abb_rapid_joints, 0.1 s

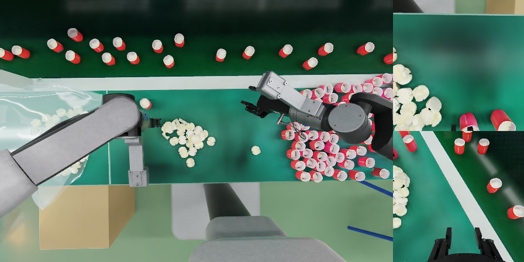R joints 59 59 -87 -118 65 36 -3, 374 -41 94, 32 56 -76, 87 -49 0, 38. L joints -94 62 126 -112 31 -31 -55, 302 250 34, -1 0 -100, -3 100 0, 18. Camera 281 117 731, 0 -1 -100, -1 -100 1
T_ROB_R: MoveAbsJ [58.8,58.5,-87.3,-117.8,65.5,36.1,-2.5], vmax, fine, tool0;
T_ROB_R: g_MoveTo 37.9;
T_ROB_L: MoveAbsJ [-94.4,61.6,126.5,-112.3,30.6,-30.5,-54.9], vmax, fine, tool0;
T_ROB_L: g_MoveTo 17.8;

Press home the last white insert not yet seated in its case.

T_ROB_R: g_MoveTo 37.3;
T_ROB_L: MoveAbsJ [-94.5,61.5,126.3,-112.2,30.6,-30.5,-55.0], vmax, fine, tool0;
T_ROB_L: g_MoveTo 17.0;
